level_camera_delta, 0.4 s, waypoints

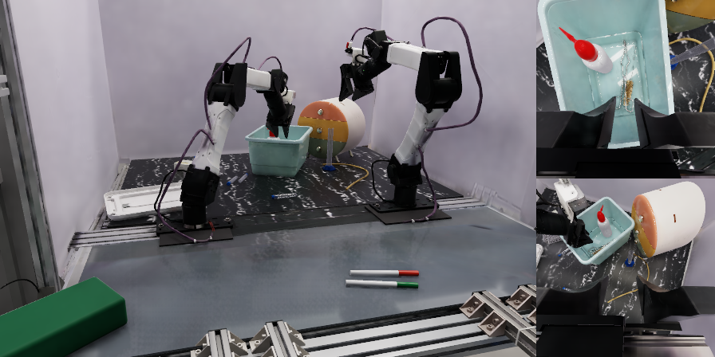R 279 157 1415, -48 49 73, 84 1 55, 58. L 53 302 1483, 28 71 64, 91 0 -40, 36. Camera 456, 0 31 95, 100 0 0

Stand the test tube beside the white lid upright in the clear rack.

R500500500 L470428474514498494501
